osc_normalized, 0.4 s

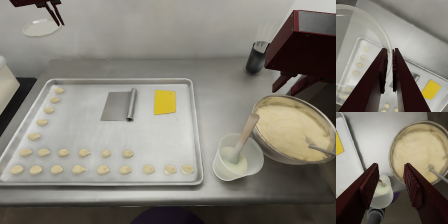R 435 -264 273, 24 -7 -97, -26 -97 0, 32. L 732 364 275, 22 11 -97, 47 -88 0, 5. Base. Head 0 54. Camera 182 1 534, 58 0 -82, 1 -100 0

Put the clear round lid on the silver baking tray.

[0.000, 0.000, 0.000, 0.000, 0.000, 0.000, 0.30, -0.399, -0.630, 0.060, -0.006, 0.003, 0.040, 1.00, 0.000, 0.000, 0.000, 0.000, 0.000]
